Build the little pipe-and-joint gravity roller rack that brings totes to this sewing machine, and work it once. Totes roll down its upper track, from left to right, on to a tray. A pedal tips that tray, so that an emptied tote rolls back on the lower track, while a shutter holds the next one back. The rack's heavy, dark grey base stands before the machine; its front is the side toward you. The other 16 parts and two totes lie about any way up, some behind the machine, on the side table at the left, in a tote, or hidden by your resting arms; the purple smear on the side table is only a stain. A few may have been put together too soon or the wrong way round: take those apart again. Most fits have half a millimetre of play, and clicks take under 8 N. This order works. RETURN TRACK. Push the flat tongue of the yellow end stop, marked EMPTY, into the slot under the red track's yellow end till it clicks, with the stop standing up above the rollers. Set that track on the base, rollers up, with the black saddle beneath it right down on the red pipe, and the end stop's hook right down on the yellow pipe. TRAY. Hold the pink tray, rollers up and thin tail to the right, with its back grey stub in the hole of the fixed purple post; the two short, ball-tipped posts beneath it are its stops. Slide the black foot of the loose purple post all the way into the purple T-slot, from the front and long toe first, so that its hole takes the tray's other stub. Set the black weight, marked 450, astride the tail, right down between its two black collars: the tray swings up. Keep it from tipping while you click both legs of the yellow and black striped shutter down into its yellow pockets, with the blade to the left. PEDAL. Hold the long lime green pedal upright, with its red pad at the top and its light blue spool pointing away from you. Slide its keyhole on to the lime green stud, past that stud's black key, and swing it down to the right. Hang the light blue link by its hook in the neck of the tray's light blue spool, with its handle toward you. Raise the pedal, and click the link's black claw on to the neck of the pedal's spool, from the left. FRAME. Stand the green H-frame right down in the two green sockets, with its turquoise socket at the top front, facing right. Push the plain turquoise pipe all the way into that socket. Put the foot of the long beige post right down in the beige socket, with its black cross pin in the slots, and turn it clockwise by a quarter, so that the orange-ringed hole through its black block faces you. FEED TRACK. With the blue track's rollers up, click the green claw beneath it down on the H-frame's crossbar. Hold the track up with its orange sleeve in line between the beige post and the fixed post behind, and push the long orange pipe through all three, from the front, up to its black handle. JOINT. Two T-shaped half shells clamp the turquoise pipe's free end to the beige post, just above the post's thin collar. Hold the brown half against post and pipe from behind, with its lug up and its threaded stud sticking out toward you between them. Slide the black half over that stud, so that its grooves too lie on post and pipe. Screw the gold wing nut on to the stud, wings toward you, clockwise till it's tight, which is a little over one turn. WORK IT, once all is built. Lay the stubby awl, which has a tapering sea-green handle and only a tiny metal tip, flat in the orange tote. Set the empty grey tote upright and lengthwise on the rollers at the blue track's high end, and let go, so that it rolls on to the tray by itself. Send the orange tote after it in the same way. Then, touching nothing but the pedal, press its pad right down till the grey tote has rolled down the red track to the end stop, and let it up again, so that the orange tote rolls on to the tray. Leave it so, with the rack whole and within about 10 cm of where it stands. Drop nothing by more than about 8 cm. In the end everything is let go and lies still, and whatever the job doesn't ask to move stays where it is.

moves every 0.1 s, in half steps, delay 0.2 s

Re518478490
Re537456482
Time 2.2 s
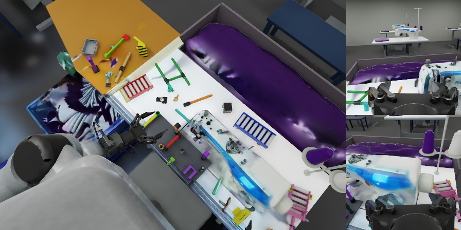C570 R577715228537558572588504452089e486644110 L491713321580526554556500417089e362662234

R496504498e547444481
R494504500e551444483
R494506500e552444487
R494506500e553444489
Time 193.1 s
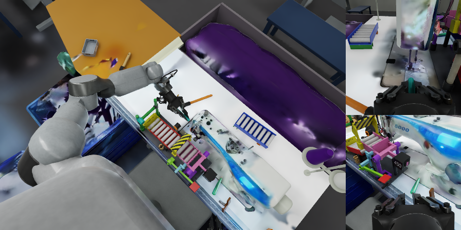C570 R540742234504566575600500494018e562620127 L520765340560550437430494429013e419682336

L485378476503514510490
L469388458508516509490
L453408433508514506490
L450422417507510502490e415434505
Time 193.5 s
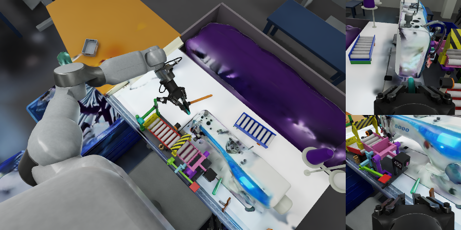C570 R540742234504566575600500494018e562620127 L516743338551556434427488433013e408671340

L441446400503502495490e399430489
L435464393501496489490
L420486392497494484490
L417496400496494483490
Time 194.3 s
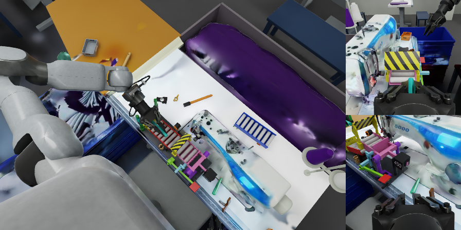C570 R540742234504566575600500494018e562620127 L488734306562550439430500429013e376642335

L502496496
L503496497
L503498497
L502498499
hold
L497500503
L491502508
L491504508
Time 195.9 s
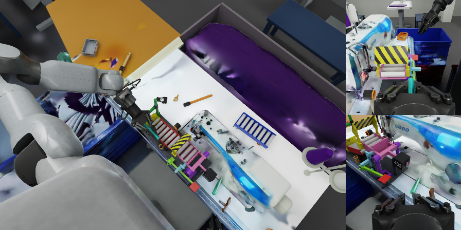C570 R540742234504566575600500494018e562620127 L484734307562549439429500429013e374638334

L488504510
L489504509
L488504510
L488504510
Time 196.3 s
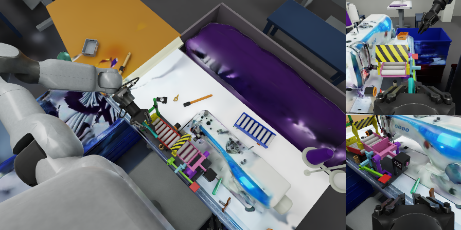C570 R540742234504566575600500494018e562620127 L483734309562549439429500429013e374637334

L488504510
L486504512
L489504509
L494504505
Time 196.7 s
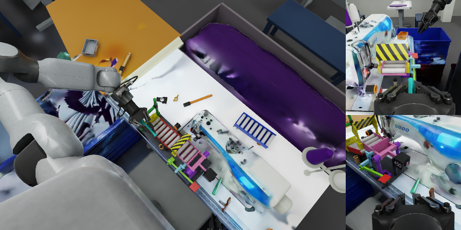C570 R540742234504566575600500494018e562620127 L481734311562549439429500429013e374636334

L495504504
L495504504
L497504503
L497504503
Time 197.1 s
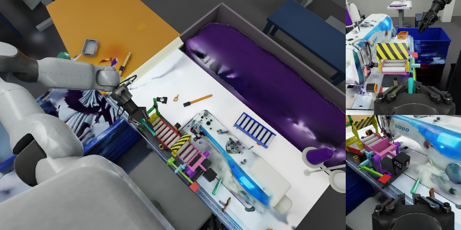C570 R540742234504566575600500494018e562620127 L481734311562549439429500429013e373635334

L496502501
L496502501
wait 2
L498502501501500502516
L498502501501500502516
L500500500501500502513
L505496496
L505496496
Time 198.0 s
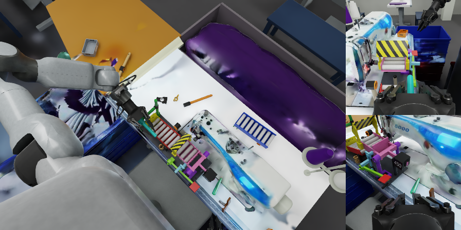C570 R540742234504566575600500494018e562620127 L480735312561551439430499429027e373635334

L503496497
hold
hold
hold
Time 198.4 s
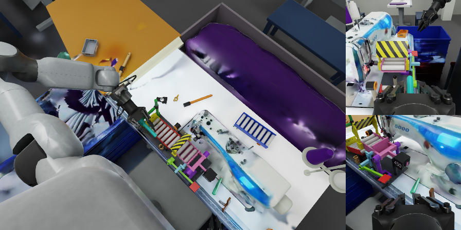C570 R540742234504566575600500494018e562620127 L480734311561550439429500429028e373634334

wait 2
L492492509499500498500
L483484517
L469466532503500503500
L460448537507500508500
L459428532527500519500
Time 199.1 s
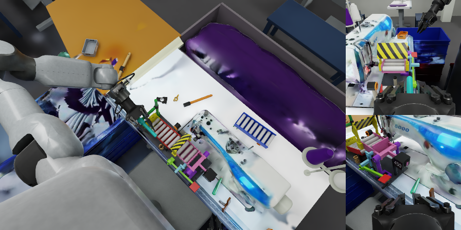C570 R540742234504566575600500494018e562620127 L476731314561551439430499429028e372627333

L459420522543500532500
L460440521548504535500
L454474526548506535500
L453500540550508534500e514430480
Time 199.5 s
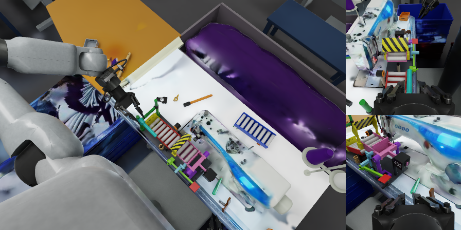C570 R540742234504566575600500494018e562620127 L465718325545580461430504429028e371602327

L452512552550510534500e520454496
L453530553547514536500
L459540559548516535500
L464550560546520532500
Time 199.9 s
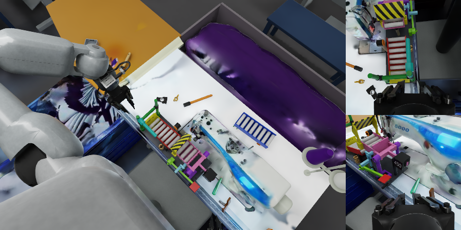C570 R540742234504566575600500494018e562620127 L453722339518598495422511438028e373596327

L464556560544522530500
L466564558546522526500
L466568553548524525500
L464572544548524519500
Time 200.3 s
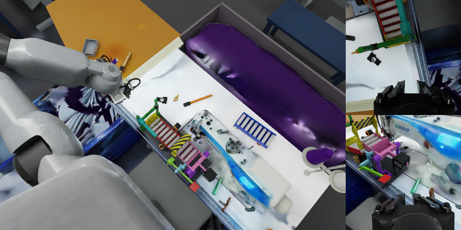C570 R540742234504566575600500494018e562620127 L446731355500596527412513454028e375608333

L459574548553524515500
L448578550557524514500e433674415
L439582555564526513500e437660396
L428588554567530514500e445636389
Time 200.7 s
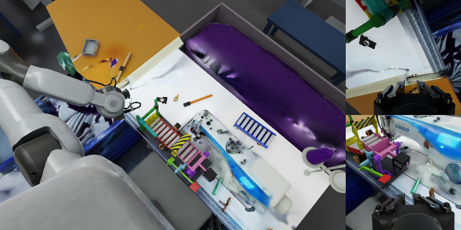C570 R540742234504566575600500494018e562620127 L442741366499581559405517475028e370634330

L422590554569532512500e450626371
L419592556563536515500e457614355
L415592557554536517500e474610341
L415578570545534519500
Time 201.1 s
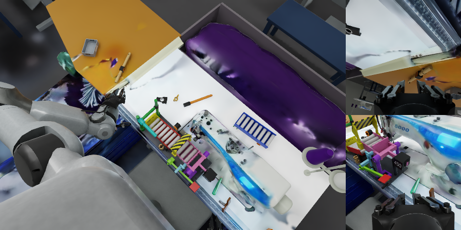C570 R540742234504566575600500494018e562620127 L435753379516546587402518508028e362658309

L422570578539536522500
L444544551523518515500e526570420
L453522519505496506500e511528464
L491504502
